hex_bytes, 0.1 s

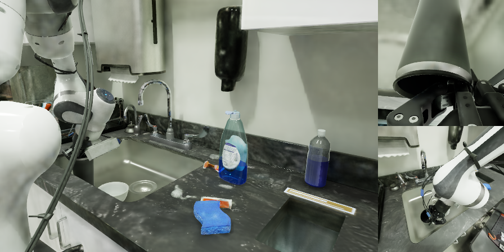R -450 402 939, -53 79 30, -47 2 -88, 11. Camera 407, 0 27 96, 100 0 0

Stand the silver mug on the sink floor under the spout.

8137697B083C80082BFED
